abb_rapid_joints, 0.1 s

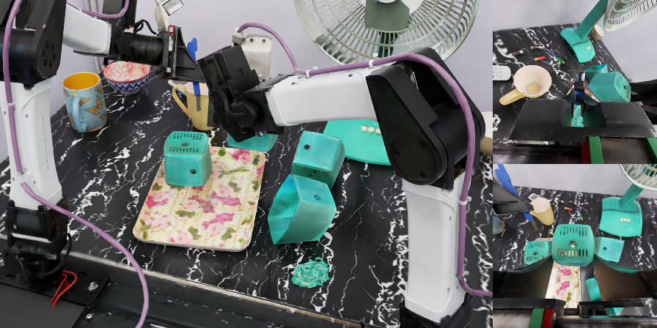R joints 62 103 75 -7 47 28, 325 56 184, 91 15 -38, 15 -99 -2, 82. L joints 5 104 69 3 58 -6, 451 202 177, 53 -80 -28, -62 -59 52, 11. Camera -475 -183 714, 76 23 -61, 30 -95 0
T_ROB_R: MoveAbsJ [61.7,102.7,75.1,-6.7,47.2,27.7], vmax, fine, tool0;
T_ROB_R: g_MoveTo 82.2;
T_ROB_L: MoveAbsJ [4.8,104.0,69.2,3.4,57.6,-5.5], vmax, fine, tool0;
T_ROB_L: g_MoveTo 10.7;

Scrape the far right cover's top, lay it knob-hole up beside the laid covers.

T_ROB_R: MoveAbsJ [57.1,96.8,78.3,-16.7,42.5,30.4], vmax, fine, tool0;
T_ROB_R: g_MoveTo 41.5;
T_ROB_L: MoveAbsJ [4.7,104.1,68.9,4.2,57.5,-5.9], vmax, fine, tool0;
T_ROB_L: g_MoveTo 0.0;
